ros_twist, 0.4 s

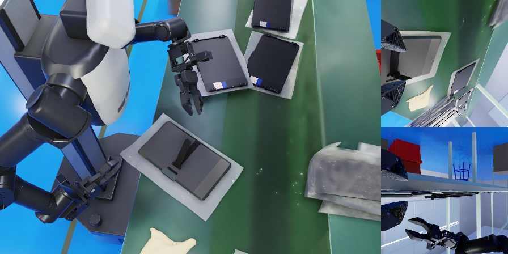R 29 -114 3, 56 83 0, 0 0 100, 35. L 317 70 161, 36 -82 -45, -52 -58 63, 49. Camera 404 -660 1242, -7 52 -85, 99 14 0

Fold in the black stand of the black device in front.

right_twist: {linear: {x: 0.013, y: 0.019, z: 0.000}, angular: {x: 0.00, y: 0.00, z: 0.01}}
right_gripper: {position: 0.034}
left_twist: {linear: {x: 0.000, y: 0.000, z: 0.000}, angular: {x: 0.00, y: 0.00, z: 0.00}}
left_gripper: {position: 0.048}
